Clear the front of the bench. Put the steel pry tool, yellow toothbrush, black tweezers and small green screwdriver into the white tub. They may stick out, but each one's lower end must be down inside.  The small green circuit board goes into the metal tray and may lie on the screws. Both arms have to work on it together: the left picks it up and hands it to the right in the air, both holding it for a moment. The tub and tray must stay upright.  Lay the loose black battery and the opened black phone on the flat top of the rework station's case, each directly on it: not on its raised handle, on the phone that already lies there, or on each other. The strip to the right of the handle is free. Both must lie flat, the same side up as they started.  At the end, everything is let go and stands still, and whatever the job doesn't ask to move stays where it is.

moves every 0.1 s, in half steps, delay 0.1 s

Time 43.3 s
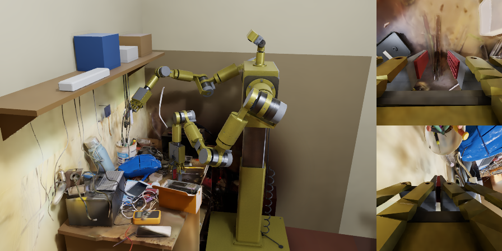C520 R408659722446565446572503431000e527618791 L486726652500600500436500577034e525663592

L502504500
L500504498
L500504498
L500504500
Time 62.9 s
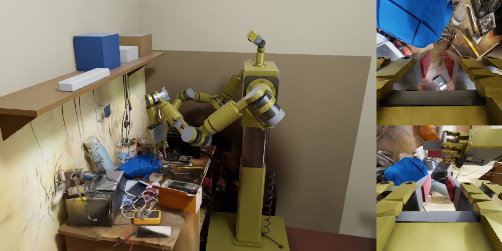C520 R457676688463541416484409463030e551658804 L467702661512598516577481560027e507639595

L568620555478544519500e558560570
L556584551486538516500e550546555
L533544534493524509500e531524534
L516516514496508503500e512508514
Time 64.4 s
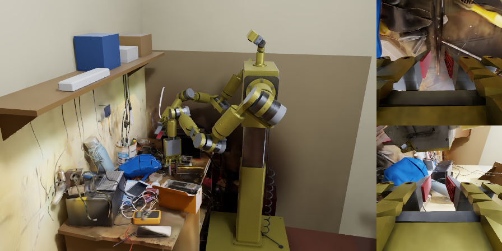C520 R457676688463541416484409463030e551658804 L480727672500600499594500534027e518651609

L500504500
L500504500
L500504500
L500504500
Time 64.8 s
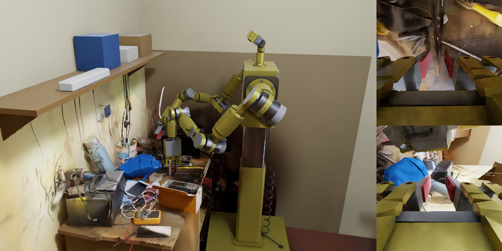C520 R457676688463541416484409463030e551658804 L480728672500600499594500535027e519652609

L500506500
L500506500
L500506500
L500504498
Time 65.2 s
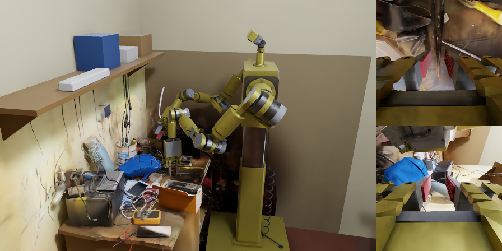C520 R458676688463541416484409463030e551658804 L480729672500600499594500535027e519652609

L500504498
hold
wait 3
L500504500
L498506498
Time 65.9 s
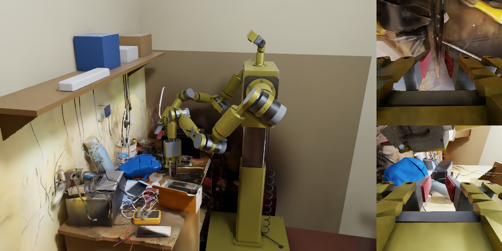C520 R458676688463541416484409463030e551658804 L480730672500600500594500534027e519652609

L498504498
L500504500
L500502500500500500495
L500500500500500500495
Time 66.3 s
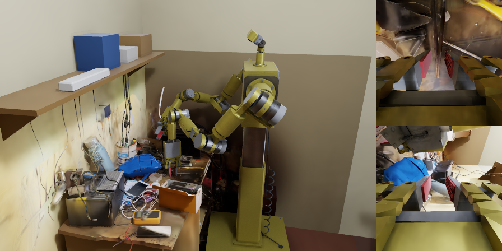C520 R458676688463541416484409463030e551658804 L480730672500600499594500534027e519652609

L500500500500500500495
L500500500500500500492
L500500500500500500492
L500500500500500500492
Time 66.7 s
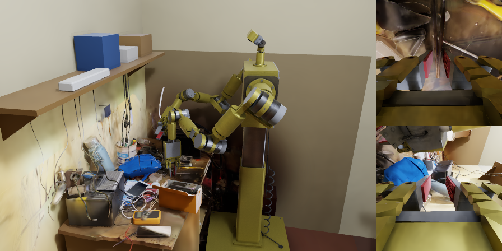C520 R458676688463541416484409463030e551658804 L480730672500600499594500534018e519652609

L500500500500500500494
L500500500500500500495
L500500500500500500494
L500500500500500500506
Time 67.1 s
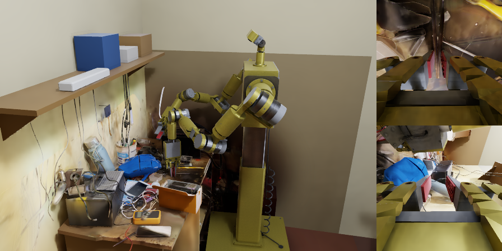C520 R458676688463541416484409463030e551658804 L480730672500600499594500534013e519652609

hold
L500494500
L500488500
L498480500
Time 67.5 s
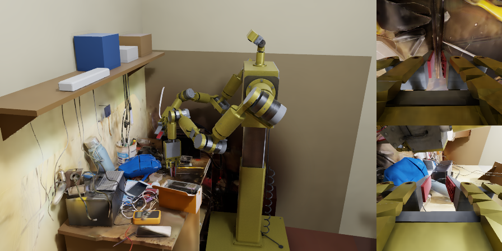C520 R458676688463541416484409463030e551658804 L480730672500600500594500534013e519652609

L498474500
L500472502
L500472502
L500480500
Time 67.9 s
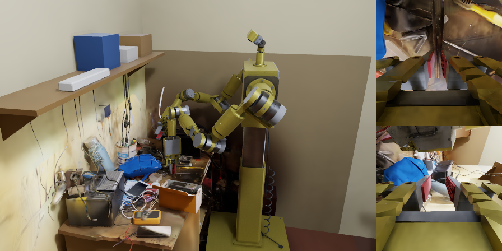C520 R458676688463541416484409463030e551658804 L480726672500600499594500534013e518651609

L498480500
L500474500
L500472502e487486494
L498472502e485484492
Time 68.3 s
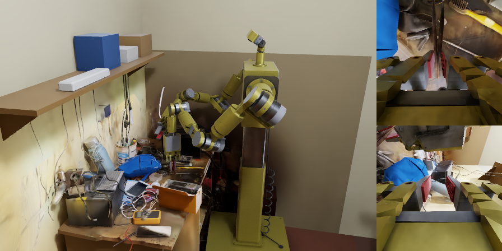C520 R458676688463541416484409463030e551658804 L480720672500600499594500534013e517649609

L496476499
L498488500
hold
hold
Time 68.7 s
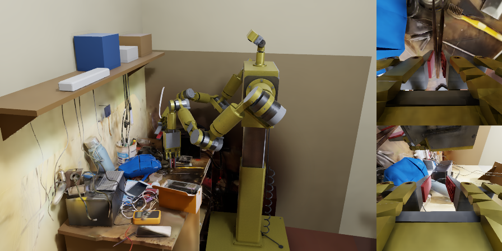C520 R458676688463541416484409463030e551658804 L480716672500600499594500534013e515647609

hold
L505492503504496499500e499502496
L518464512511488494500e498504488
L529430516519480489500e498504484
L534400515526474486500e497506478
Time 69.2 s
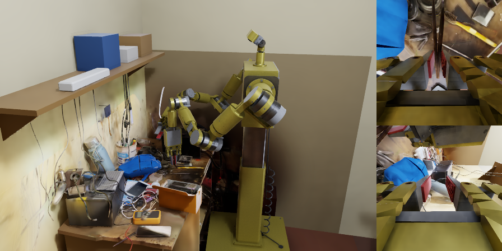C520 R458676688463541416484409463030e551658804 L483710674503600505592495540013e515647607

L535384507529472488500e496506472
L533378493529472490500e496506470
L531382479527476490500e496504472
L524400470521480493500e497504476
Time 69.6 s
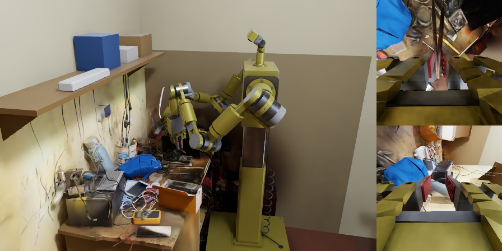C520 R458676688463541416484409463030e551658804 L491685674509596527580477555013e514649602

L516424473518484497500e499502482
L509458480510492501500e500502488
L503484492e499500496
hold
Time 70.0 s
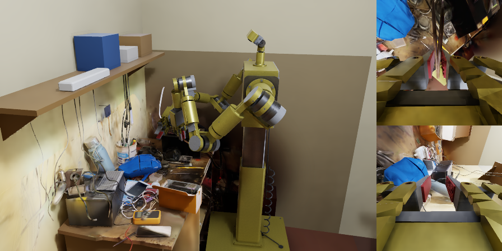C520 R458676688463541416484409463030e551658804 L494672669508592538574469560013e514649598

hold
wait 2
R529488494500492498500e503500504
R596458480500472498500e503500508
R644436478498456500500e503500510
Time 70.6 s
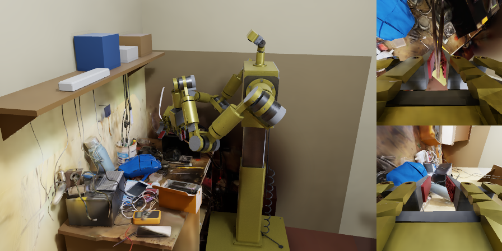C520 R464674687469541414486409461030e551657805 L494671669508592538574469560013e514649598

R619446487498464502500e503500508
R548476497500486502500e501500504
R508496499
hold
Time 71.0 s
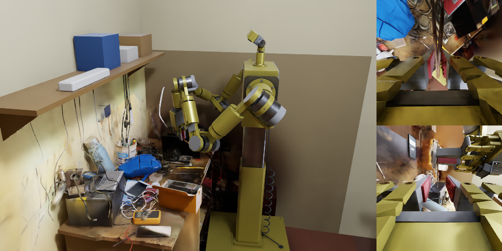C520 R483665684487540409495408460030e552657806 L494671669508592538574469560013e514649598

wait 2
R499502496
R499504490
R499504490
R499504494
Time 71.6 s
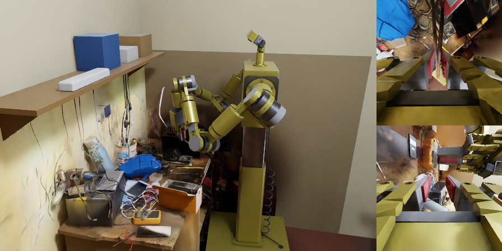C520 R483666683487541410495409460030e552658805 L494671669508592538574469560013e514649598

R499502494500500500495
R499504492500500500495
R499504492500500500492
R499502492
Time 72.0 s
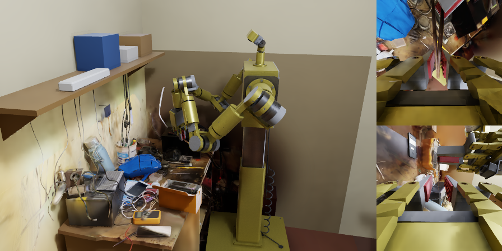C520 R483667682487541410495409460025e551658804 L494671669508592538574469560013e514649598

R499502494
R499502496
R499502496
R501502496
